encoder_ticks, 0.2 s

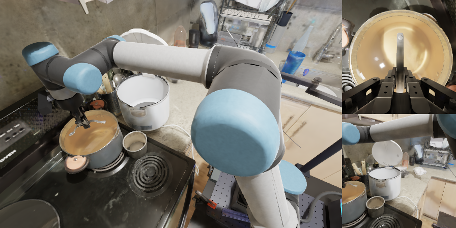R joints -178 -59 66 -97 -90 -55, 699 162 393, -1 0 -100, 84 -54 -1, 12. Camera 222 343 885, 32 -58 -75, -88 -48 0
25,1373,2802,949,1026,1424,12

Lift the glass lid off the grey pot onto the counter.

25,1365,2748,1011,1026,1424,0
